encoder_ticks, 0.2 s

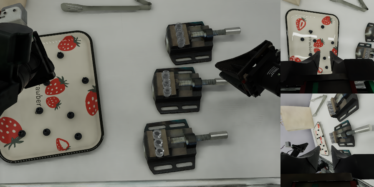R joints -3 70 41 -6 -36 53, 327 -201 170, 69 54 -48, -21 -48 -85, 33. L joints -19 73 59 -32 -13 -31, 332 212 169, 70 -1 -72, 21 -95 22, 26. Camera -5 5 857, 37 -2 -93, -1 -100 2
2009,2842,2513,1976,1641,2652,33,1828,2883,2717,1682,1897,1696,26

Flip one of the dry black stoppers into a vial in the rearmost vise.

2044,2884,2493,2124,1558,2738,32,1808,2969,2782,1668,1924,1745,25
